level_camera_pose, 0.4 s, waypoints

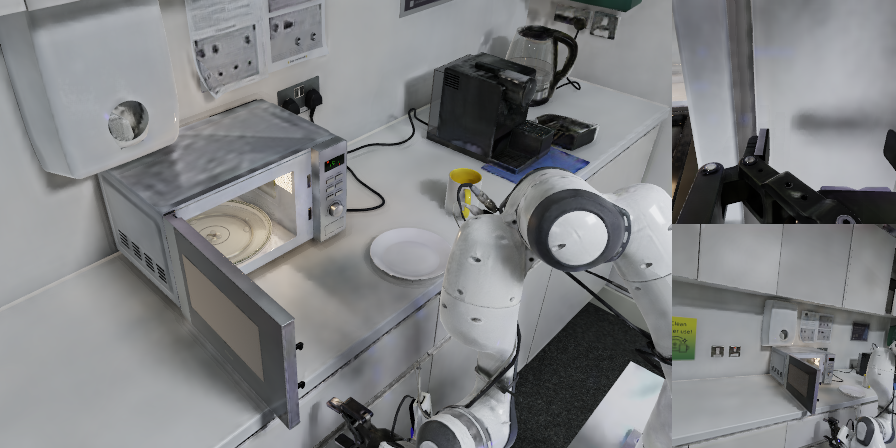R -5 979 727, -68 24 70, 16 97 -17, 87. Camera 879, 0 58 81, 100 0 0
R499745432432524570516597483087

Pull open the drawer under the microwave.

R497743433432523569517597484087
